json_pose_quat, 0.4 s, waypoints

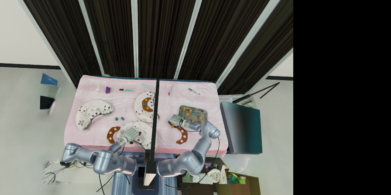R 385 -219 21, -32 20 -93, 52 85 0, 17, tips -18 97 114, -36 116 137, -40 79 98, -50 82 79, -68 78 74. L 235 92 98, -4 -26 -96, 76 -64 14, 70, tips -8 78 130, 5 139 142, 15 78 86, 28 81 72, 46 79 68. Camera -146 24 1382, 51 0 -86, 4 -100 3
{"right": {"position": [0.385, -0.219, 0.021], "rotation": [0.187, -0.268, -0.944, -0.052], "gripper": 0.017, "thumb": [-0.018, 0.097, 0.114], "index": [-0.036, 0.116, 0.137], "middle": [-0.040, 0.079, 0.098], "ring": [-0.050, 0.082, 0.079], "little": [-0.068, 0.078, 0.074]}, "left": {"position": [0.235, 0.092, 0.098], "rotation": [0.110, 0.902, 0.411, -0.074], "gripper": 0.070, "thumb": [-0.008, 0.078, 0.130], "index": [0.005, 0.139, 0.142], "middle": [0.015, 0.078, 0.086], "ring": [0.028, 0.081, 0.072], "little": [0.046, 0.079, 0.068]}}

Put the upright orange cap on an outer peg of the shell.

{"right": {"gripper": 0.009, "thumb": [-0.019, 0.097, 0.114]}, "left": {"position": [0.212, 0.050, 0.080], "rotation": [0.106, 0.924, 0.356, -0.088], "gripper": 0.049, "thumb": [-0.008, 0.078, 0.131]}}
